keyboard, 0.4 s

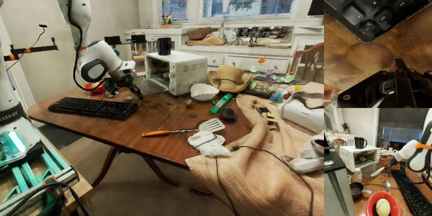R -127 352 840, 45 85 27, -52 1 85, 0. Camera 378, -2 45 89, 100 4 0

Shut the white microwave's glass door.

> d8 r26 w5
